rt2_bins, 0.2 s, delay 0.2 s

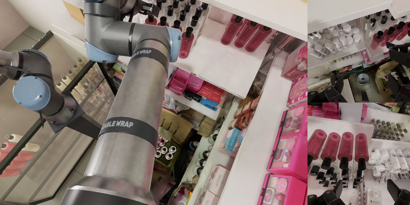R 495 247 229, 61 33 -72, -48 88 0, 88. L 371 365 302, 46 0 -89, 1 -100 1, 88. Camera 189 -182 645, 23 28 -93, 77 -64 0

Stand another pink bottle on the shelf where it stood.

1 128 128 128 128 128 128 0 128 128 128 128 128 128 0
